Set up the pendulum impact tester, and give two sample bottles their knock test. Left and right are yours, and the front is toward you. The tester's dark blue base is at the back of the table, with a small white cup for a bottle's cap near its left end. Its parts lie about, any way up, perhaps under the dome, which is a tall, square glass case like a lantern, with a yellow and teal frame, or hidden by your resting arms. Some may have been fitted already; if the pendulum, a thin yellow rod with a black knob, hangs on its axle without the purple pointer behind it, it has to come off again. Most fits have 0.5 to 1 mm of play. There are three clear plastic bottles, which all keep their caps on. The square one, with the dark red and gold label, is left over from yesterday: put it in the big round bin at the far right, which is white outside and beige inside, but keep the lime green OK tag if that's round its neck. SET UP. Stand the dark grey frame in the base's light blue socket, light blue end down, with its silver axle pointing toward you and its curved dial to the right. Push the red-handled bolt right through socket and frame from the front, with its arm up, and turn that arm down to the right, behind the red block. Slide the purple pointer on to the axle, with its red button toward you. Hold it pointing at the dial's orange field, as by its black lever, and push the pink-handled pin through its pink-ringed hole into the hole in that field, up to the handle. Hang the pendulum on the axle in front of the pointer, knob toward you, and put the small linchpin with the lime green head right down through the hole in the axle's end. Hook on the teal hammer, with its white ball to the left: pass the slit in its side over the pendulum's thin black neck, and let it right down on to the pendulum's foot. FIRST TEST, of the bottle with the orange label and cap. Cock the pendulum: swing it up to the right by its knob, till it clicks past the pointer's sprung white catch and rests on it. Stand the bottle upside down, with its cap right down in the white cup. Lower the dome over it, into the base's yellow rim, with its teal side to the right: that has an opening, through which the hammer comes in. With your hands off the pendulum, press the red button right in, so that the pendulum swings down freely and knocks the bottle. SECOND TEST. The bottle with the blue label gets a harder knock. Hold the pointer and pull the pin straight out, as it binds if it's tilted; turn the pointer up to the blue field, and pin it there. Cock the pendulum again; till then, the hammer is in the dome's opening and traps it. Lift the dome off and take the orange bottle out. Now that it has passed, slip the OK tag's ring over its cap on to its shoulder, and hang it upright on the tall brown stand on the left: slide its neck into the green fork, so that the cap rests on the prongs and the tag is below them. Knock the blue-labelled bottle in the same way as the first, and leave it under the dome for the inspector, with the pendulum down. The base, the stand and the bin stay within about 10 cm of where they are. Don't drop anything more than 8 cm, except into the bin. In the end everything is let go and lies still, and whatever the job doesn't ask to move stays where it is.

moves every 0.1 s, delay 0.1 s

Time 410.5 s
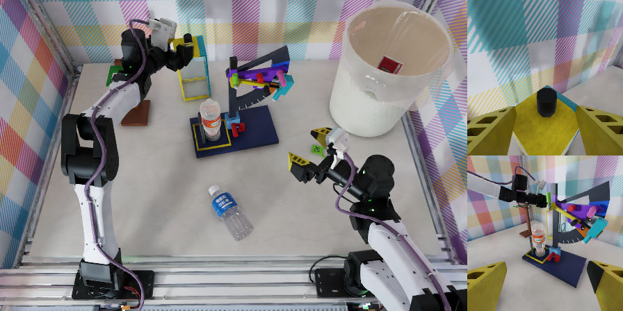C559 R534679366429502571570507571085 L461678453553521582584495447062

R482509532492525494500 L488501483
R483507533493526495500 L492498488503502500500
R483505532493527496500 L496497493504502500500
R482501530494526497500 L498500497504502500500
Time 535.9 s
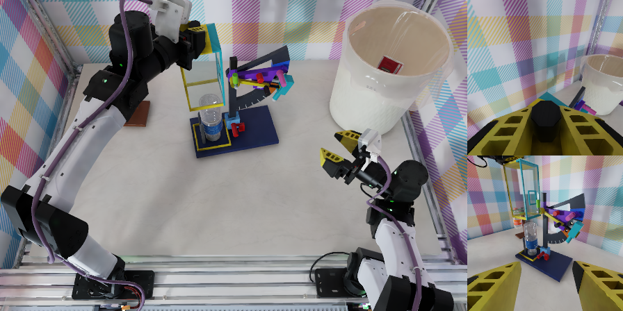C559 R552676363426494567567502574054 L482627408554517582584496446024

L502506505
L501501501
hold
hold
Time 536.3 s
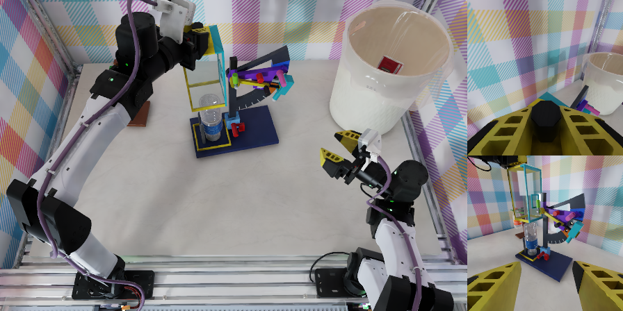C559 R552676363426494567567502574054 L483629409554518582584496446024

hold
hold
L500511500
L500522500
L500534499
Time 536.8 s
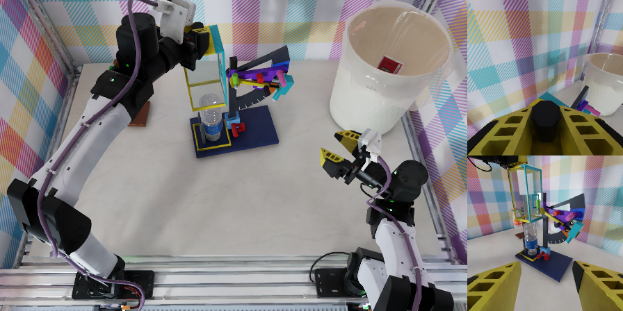C559 R552676363426494567567502574054 L483633410554519582584496446024

L499533497
L498523495503500499490
L498512494507499497490
L498507493508499496490
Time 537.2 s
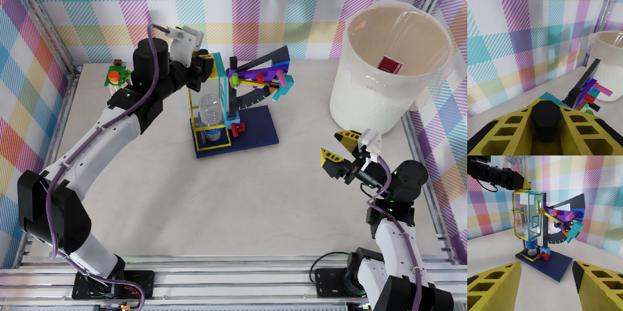C559 R552676363426494567567502574054 L484654411553527581584495447024

L497507493509500496490
L497507494509500496490
L497506494509500496490
L497494495508500496490
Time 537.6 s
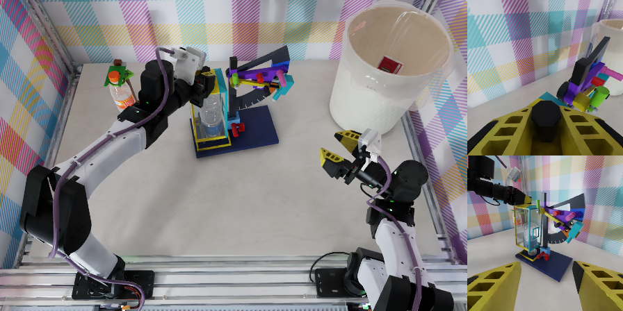C559 R552676363426494567567502574054 L484667410552526581585495447024

L498494497508500497490
L498494498507500497490
L498501498506500498490
L498502498504500499490
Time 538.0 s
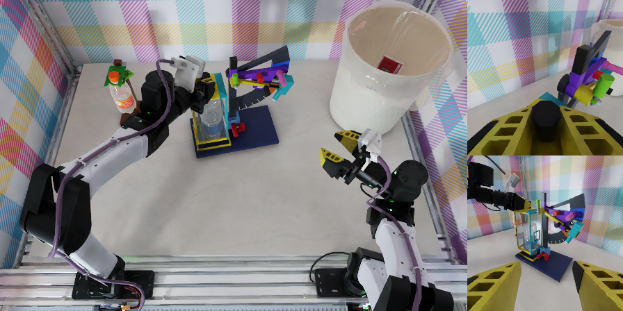C559 R552676363426494567567502574054 L483669410553522582584496447024

L499502499503500499490
L499502500503500499490
L499505500
L499507500
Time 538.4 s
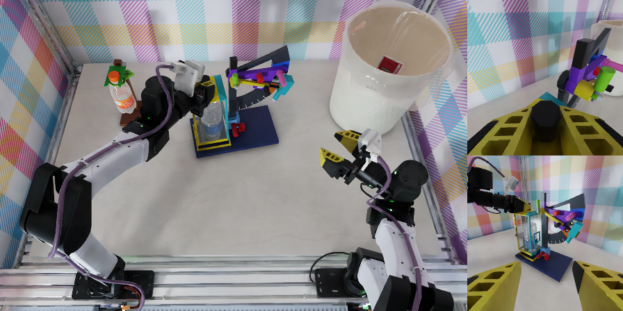C559 R552676363426494567567502574054 L483670409553520582584496447024

L500509501
L500510502
L500512502
L500512501
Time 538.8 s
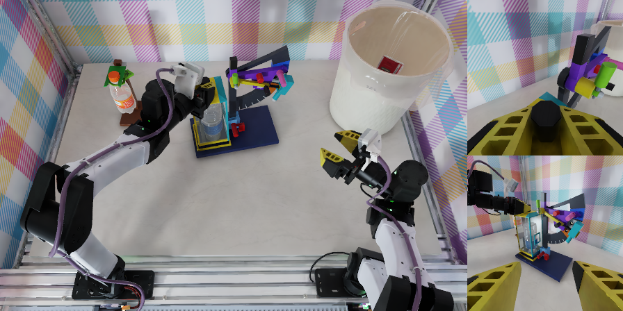C559 R552676363426494567567502574054 L483672409553519583584496447024

L500509501
L500505501
L500503501
L500503501
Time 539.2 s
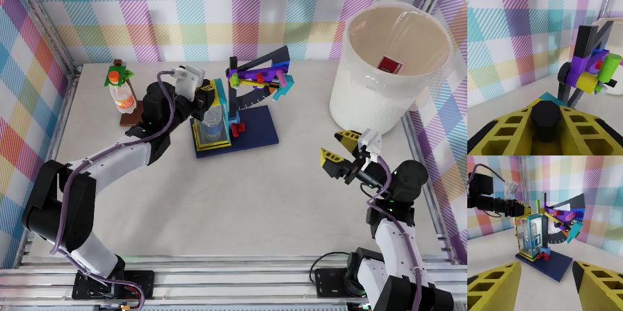C559 R552676363426494567567502574054 L483673409553519583584496447024

L499504501
L499504500
L499504500
hold
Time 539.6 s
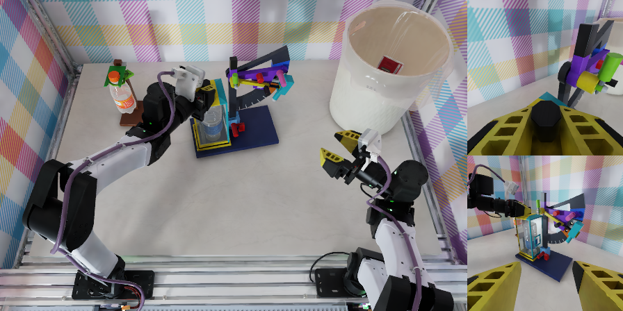C559 R552676363426494567567502574054 L483674409553519583584496447024

hold
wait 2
L499502500
L499504500
L500506500
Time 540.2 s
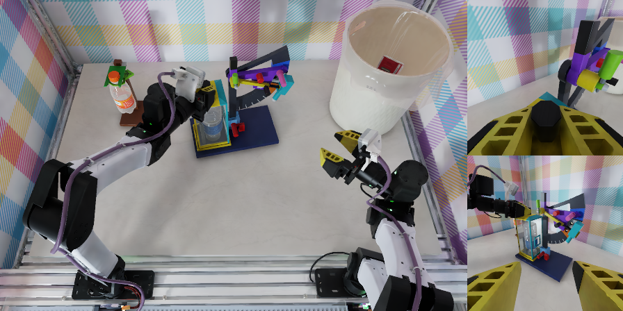C559 R552676363426494567567502574054 L483675409553519583584496447024

L500507500
L499505500
L499504500
L499502500
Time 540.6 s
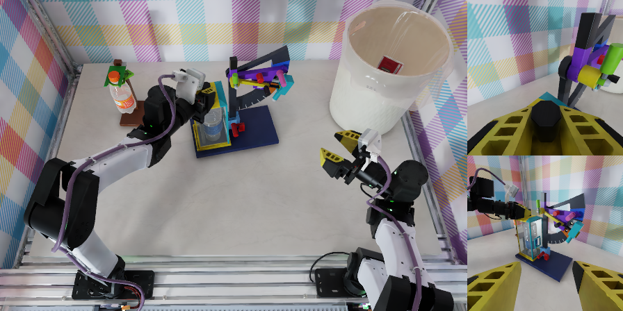C559 R552676363426494567567502574054 L483676409553519583584496447024

L500502500
L500502500
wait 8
L500502500500500500540
L500502500500500500540
L500503500499500501530
L499510499496500502500
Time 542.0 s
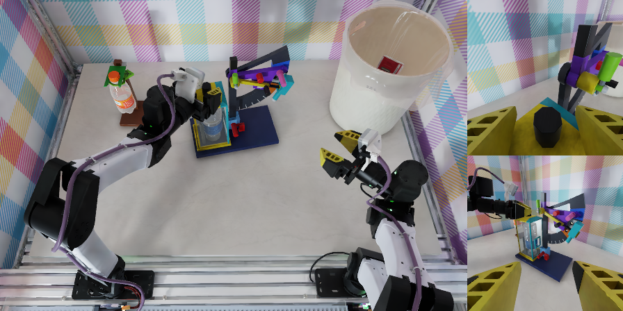C559 R552676363426494567567502574054 L483674410553515583584497446062

L499512499495500502500
L499511499495500502500
L500511499495500502500
L500511499496500502500
L500509499497500502500
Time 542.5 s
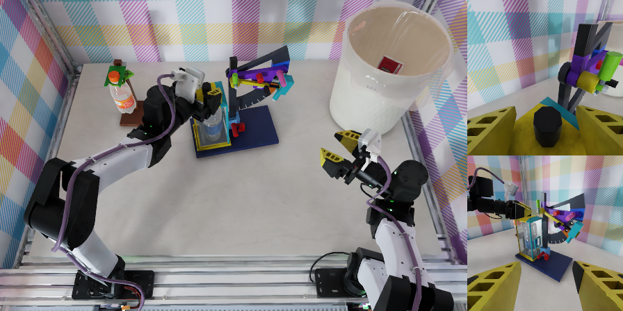C559 R552676363426494567567502574054 L483675410553517583584497446062

L500506500
L500504500
L500502500
hold
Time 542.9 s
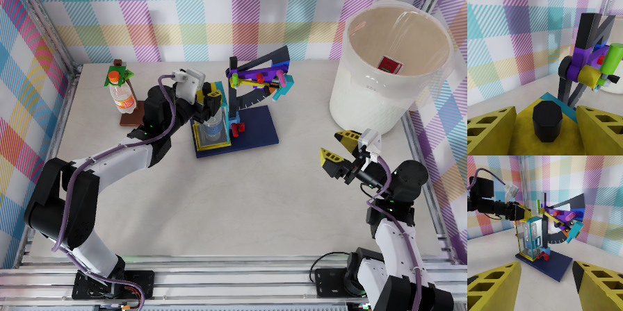C559 R552676363426494567567502574054 L483677409553519583584496447062

hold
hold
R492500508498504499460 L496498494
R484499516497508499460 L492497487
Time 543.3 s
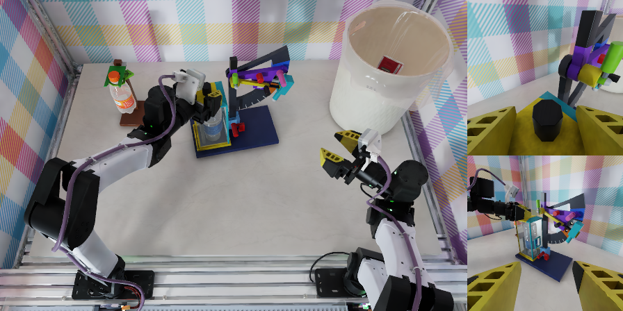C559 R552676363426494567567502574034 L483677409553519583584496447062

R476498526496514498466 L488495480
R477495535496520497485 L485491475
R484495538496523497500 L485489475
R488498542495526496500 L483485474
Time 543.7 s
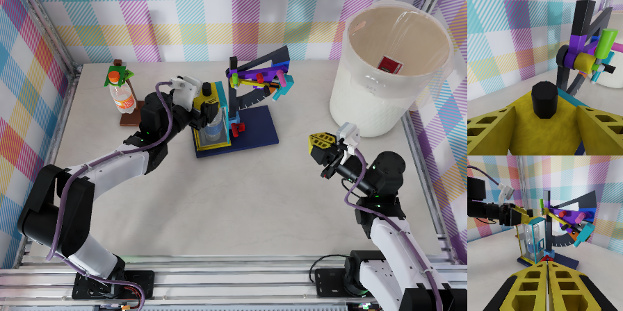C559 R538674368430498571571504570000 L480679404553522582585497447062

R489499544495527496500 L481481472
R486498543495526496500 L480479470503501498500
R486493542497527496500 L480477469503501498500
R486490541498527497500 L480479468503501498500
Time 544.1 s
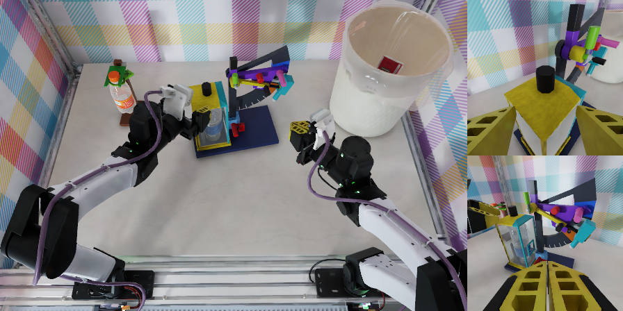C559 R529677379444508582583506556000 L475677396552521583585497448062

R486490539498526497500 L481483468
R486491539497525498500 L482486470
R486491538497524499500 L484488474
R486492535497522500500 L486489477
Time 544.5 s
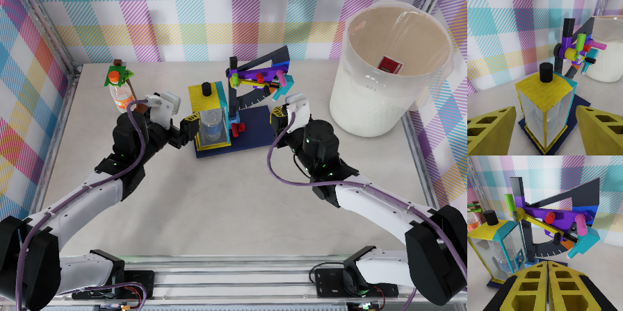C559 R520676391461513591592503539000 L469673388552520583585496448062

R494495524498517500500 L491491483
R498496521498514501500 L495493488
R500497520499511501500 L498494492
R495496521499508501500 L498494493
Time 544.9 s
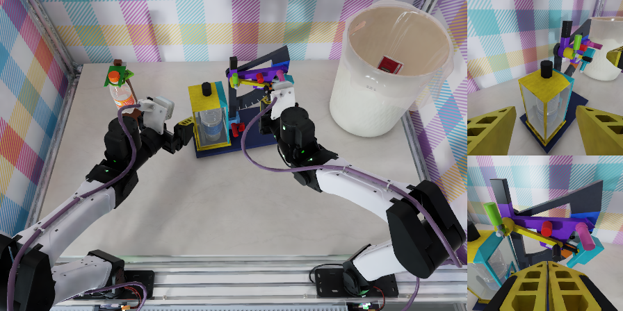C559 R517675398474516595596502526000 L468673385552521583585496448062

R493498517499506501500 L498492494
R494498514499504501500 L498491494
R495497512500503501500 L498491495
R496497512 L498494497
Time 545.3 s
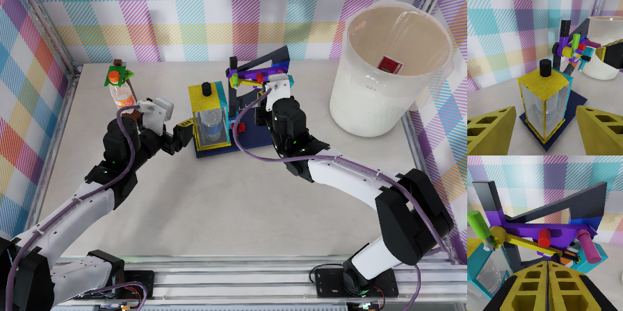C559 R516675403477517596597502523000 L467672384553519583585496447062

R497497512 L499498499
R497498513
R497498513
R498498510
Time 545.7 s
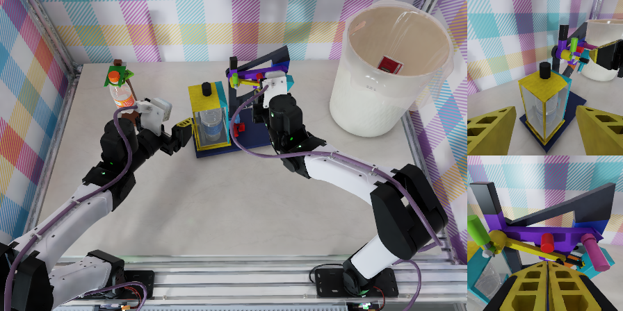C559 R514675405477517596597502523000 L467671383553519583584496446062

R499497508
R500496507
R500496506
R500497506
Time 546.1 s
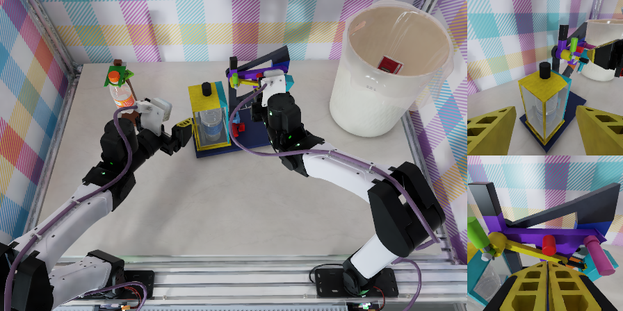C559 R514675405477517596597502523000 L467671383553519583584496446062

R500498506
R500499505
R501499503
hold
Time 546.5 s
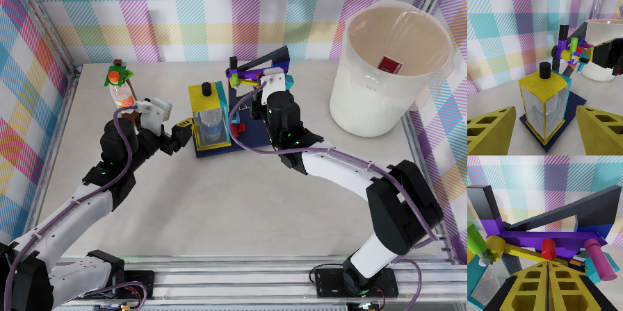C559 R514675406477517596597502523000 L467671383553519583584496447062

R501498501
hold
hold
hold
